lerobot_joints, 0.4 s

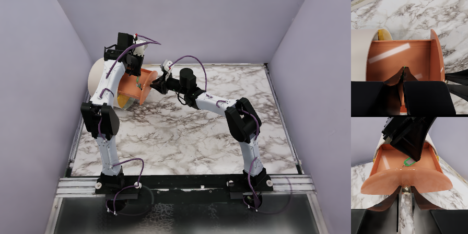R joints 38 122 89 32 -29 -1, 436 141 224, 39 92 -3, 92 -39 -1, 19. L joints -9 117 121 -55 8 9, 495 214 236, 59 -22 -77, -36 -93 0, 2. Camera -173 44 954, 50 -1 -87, -2 -100 0
{"right_j1.pos": 38.4, "right_j2.pos": 122.4, "right_j3.pos": 88.9, "right_j4.pos": 32.0, "right_j5.pos": -28.8, "right_j6.pos": -0.8, "right_grip.pos": 21, "left_j1.pos": -9.2, "left_j2.pos": 116.9, "left_j3.pos": 121.0, "left_j4.pos": -55.3, "left_j5.pos": 8.5, "left_j6.pos": 9.4, "left_grip.pos": 3}

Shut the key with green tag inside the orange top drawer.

{"right_j1.pos": 38.4, "right_j2.pos": 122.4, "right_j3.pos": 88.9, "right_j4.pos": 32.0, "right_j5.pos": -28.9, "right_j6.pos": -0.8, "right_grip.pos": 14, "left_j1.pos": -9.2, "left_j2.pos": 117.9, "left_j3.pos": 121.3, "left_j4.pos": -55.3, "left_j5.pos": 8.6, "left_j6.pos": 9.3, "left_grip.pos": 34}
